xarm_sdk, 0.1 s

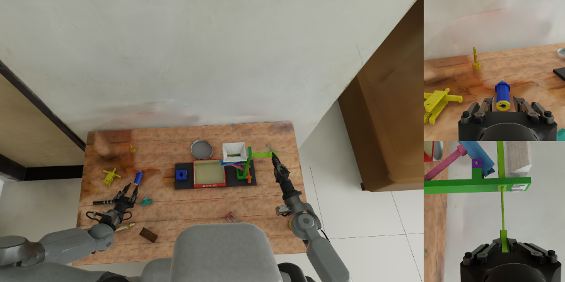R 491 -297 221, 97 25 -1, 1 1 100, 12. L 434 330 43, 87 -24 -43, -26 -97 1, 37. Camera 48 -18 1272, 44 -2 -90, -4 -100 0
right.set_servo_cartesian([491.1, -296.9, 220.6, 90.8, 0.3, 104.4])
right.set_gripper_position(112)
left.set_servo_cartesian([434.3, 329.8, 43.4, 178.8, -64.5, -13.8])
left.set_gripper_position(354)

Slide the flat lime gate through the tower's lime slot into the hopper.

right.set_servo_cartesian([490.5, -292.0, 220.6, 90.8, 0.2, 104.3])
right.set_gripper_position(0)
left.set_servo_cartesian([434.2, 329.8, 43.4, 179.0, -64.5, -14.1])
left.set_gripper_position(347)
